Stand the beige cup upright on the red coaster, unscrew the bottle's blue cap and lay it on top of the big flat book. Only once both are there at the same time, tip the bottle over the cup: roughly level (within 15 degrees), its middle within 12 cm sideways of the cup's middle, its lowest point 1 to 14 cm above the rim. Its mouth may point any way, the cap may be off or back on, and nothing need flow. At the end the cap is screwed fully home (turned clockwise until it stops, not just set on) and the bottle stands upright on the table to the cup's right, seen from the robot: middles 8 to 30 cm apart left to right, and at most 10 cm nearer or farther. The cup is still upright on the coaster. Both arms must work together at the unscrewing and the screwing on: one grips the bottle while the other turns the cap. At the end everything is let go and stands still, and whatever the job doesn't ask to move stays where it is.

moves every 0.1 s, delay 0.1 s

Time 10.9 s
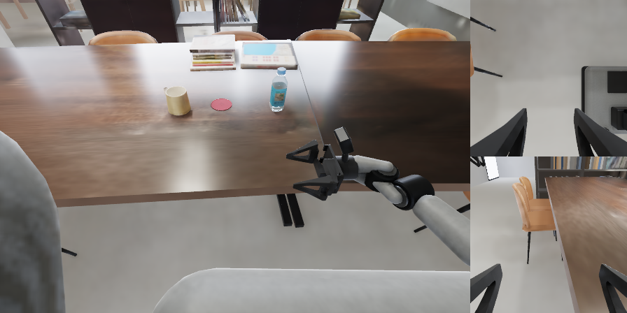C546 R534603342400505499499500600089e608584256 L393586265500589546600500499041e452492199

B519503489
B519503489
B519503489
B519503489
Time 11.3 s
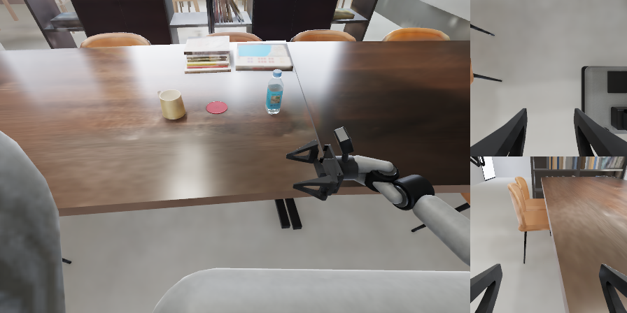C547 R534602339400505500500500600089e607583252 L392585263501589546600500498041e451491197

B519503489
B519503489
B519502489
B519502489
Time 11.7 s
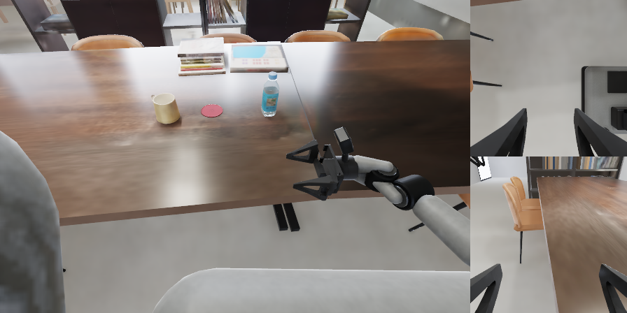C546 R528604338400505500500500600089e601586251 L386587262501589546600500498041e445493196

B519502489
B519502490
B519502490
B519502489
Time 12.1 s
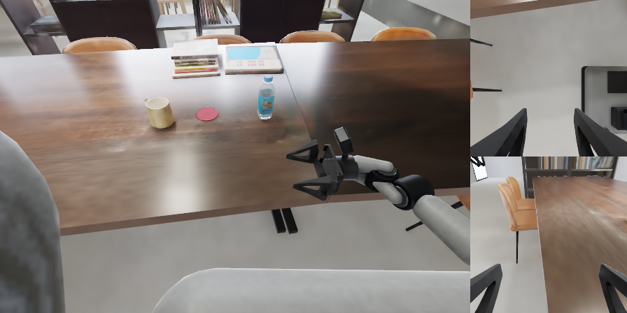C546 R532602345400505500500500600089e606584258 L391585269501589546600500498041e449491203

B519501489
B519501489
B519501489
B519500489
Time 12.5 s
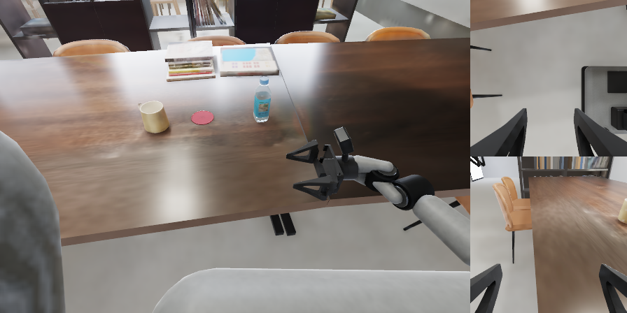C546 R533604341400505500500500600089e607586255 L392587265500589546600500498041e452493199

B519500490
B519500490
B519500490
B519500489
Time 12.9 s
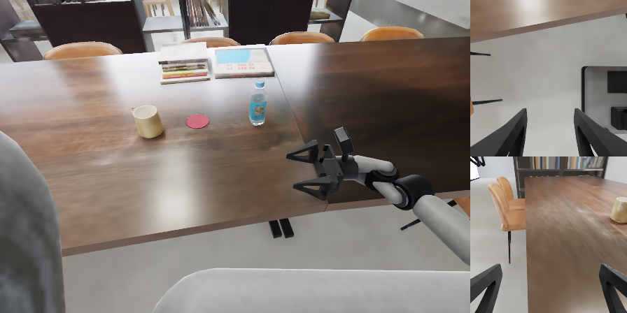C547 R533604341400505499499500600089e607586255 L392588264500589546600500499041e452493198

B519500489
B519500489
B520500489
B520500489
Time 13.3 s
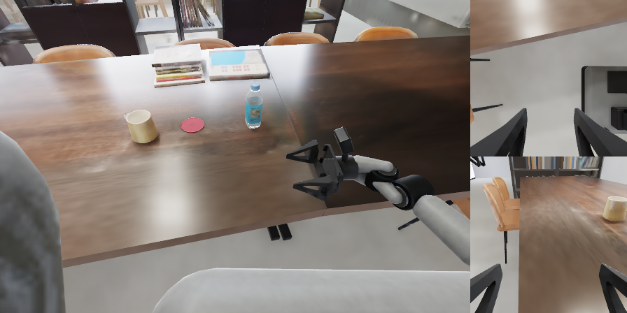C546 R538601342400505498498500600089e613582256 L398584264500589546600500499041e458490199

B520500489
B520500489
B519500490
B519500490
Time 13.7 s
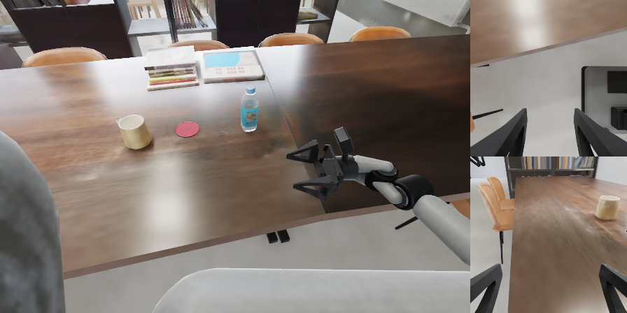C546 R532602339400505499499500600089e606584253 L391585263500589546600500498041e451491197

B519500489
B519500489
B519500489
B520500489
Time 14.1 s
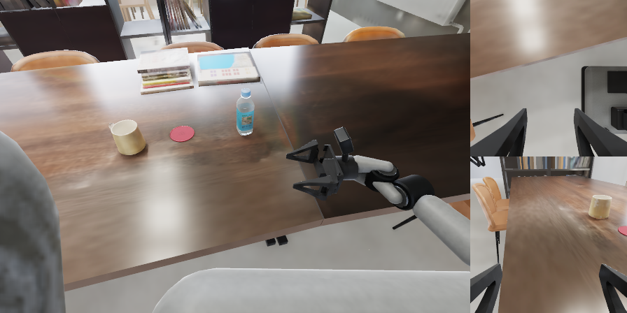C546 R534607336400505499499500600089e608588250 L393590259500589546600500499041e453496194

B520500489
B520500490
B520500490
B519500489
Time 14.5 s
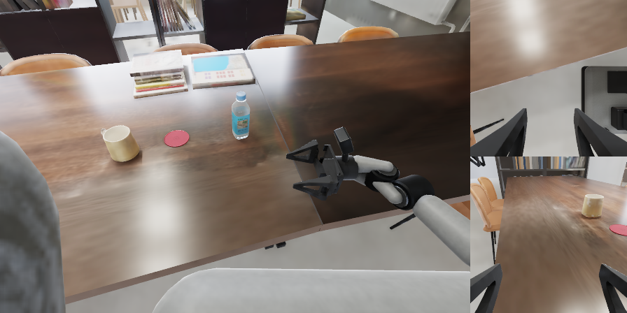C545 R534601339400505497497500600089e610583255 L395584259499589546600500501041e456490195

B519500489
B519500489
B519500489
B520501489
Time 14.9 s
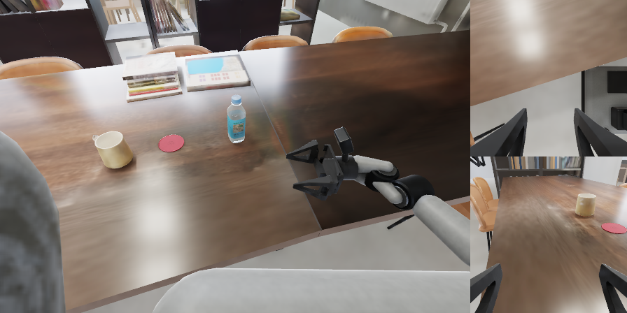C546 R532603340400505500500500600089e606585253 L391587264501589546600500498041e449492198

B520501490
B520501490
B520500489
B519500489
